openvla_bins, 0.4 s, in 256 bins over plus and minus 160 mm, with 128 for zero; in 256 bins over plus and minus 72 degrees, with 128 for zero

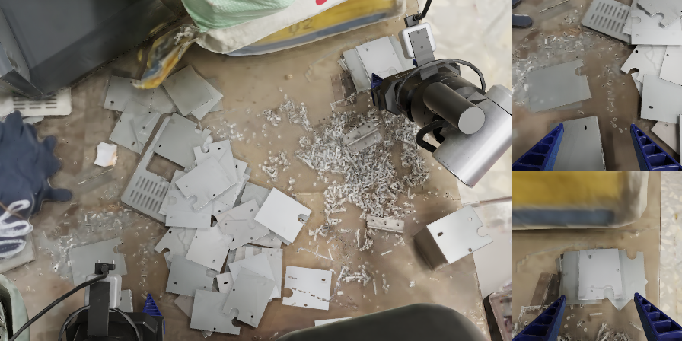R 224 -161 1112, -24 -47 85, 94 -33 9, 70. L -194 189 1030, 0 -42 91, 100 2 1, 68. Camera 1097, 0 -26 -97

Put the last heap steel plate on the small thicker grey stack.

128 128 128 128 128 128 171 175 76 128 127 136 161 166
